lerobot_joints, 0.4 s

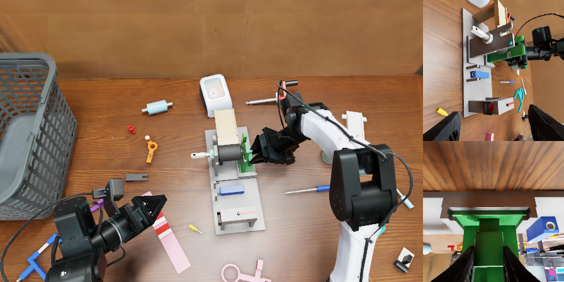R joints 7 126 93 -57 -41 92, 399 -86 67, -7 65 -76, -100 -8 3, 25. L joints 16 38 30 -37 51 -31, 219 170 203, 62 -64 -45, 4 -54 84, 60. Camera 20 36 866, 48 0 -88, -2 -100 -1
{"right_j1.pos": 7.4, "right_j2.pos": 125.9, "right_j3.pos": 92.5, "right_j4.pos": -57.1, "right_j5.pos": -41.0, "right_j6.pos": 92.0, "right_grip.pos": 26, "left_j1.pos": 15.5, "left_j2.pos": 38.3, "left_j3.pos": 29.7, "left_j4.pos": -37.3, "left_j5.pos": 51.4, "left_j6.pos": -31.4, "left_grip.pos": 61}

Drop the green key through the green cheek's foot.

{"right_j1.pos": 7.5, "right_j2.pos": 126.5, "right_j3.pos": 91.0, "right_j4.pos": -54.7, "right_j5.pos": -40.8, "right_j6.pos": 92.3, "right_grip.pos": 15, "left_j1.pos": 15.5, "left_j2.pos": 38.3, "left_j3.pos": 29.7, "left_j4.pos": -37.3, "left_j5.pos": 51.4, "left_j6.pos": -31.4, "left_grip.pos": 60}
